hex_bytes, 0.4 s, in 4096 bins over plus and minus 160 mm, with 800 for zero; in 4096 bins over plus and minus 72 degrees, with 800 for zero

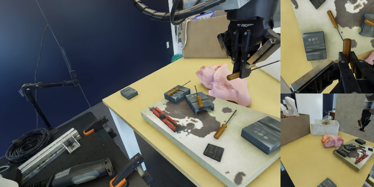R 204 166 301, 1 100 0, -23 1 97, 14. Camera 377, -11 49 86, 97 22 0

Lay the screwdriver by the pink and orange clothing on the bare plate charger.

79159F921800802797FFC
